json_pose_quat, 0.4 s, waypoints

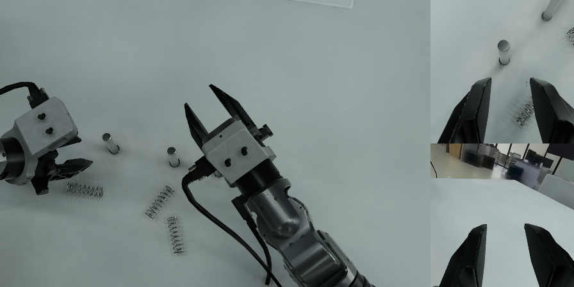R 333 64 165, 73 68 -3, 66 -70 29, 34. L 271 225 73, 40 -47 -78, -76 -65 0, 33. Camera 104 10 705, 32 5 -95, 17 -99 0
{"right": {"position": [0.333, 0.064, 0.165], "rotation": [0.157, -0.622, -0.355, -0.680], "gripper": 0.034}, "left": {"position": [0.271, 0.225, 0.073], "rotation": [0.137, 0.856, -0.398, 0.300], "gripper": 0.033}}

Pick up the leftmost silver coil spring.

{"right": {"position": [0.325, 0.059, 0.167], "rotation": [0.011, -0.535, -0.473, -0.700], "gripper": 0.033}, "left": {"position": [0.246, 0.247, 0.073], "rotation": [0.190, 0.764, -0.559, 0.260], "gripper": 0.035}}
